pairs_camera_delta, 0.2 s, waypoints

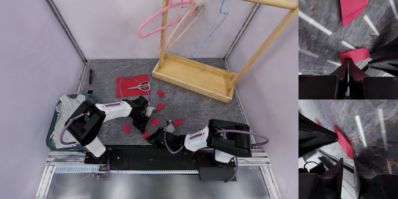R -2 233 833, -61 -9 79, 56 65 51, 17. L -36 191 859, 42 58 70, 67 32 -67, 0. Camera 857, -3 -49 -87

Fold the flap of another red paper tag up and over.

R: position x=-1 y=-1 z=-3 rotation rx=+0.9 ry=-1.7 rz=+1.9 grip=-2 | L: position x=-1 y=+0 z=+0 rotation rx=-0.1 ry=-0.2 rz=-0.2
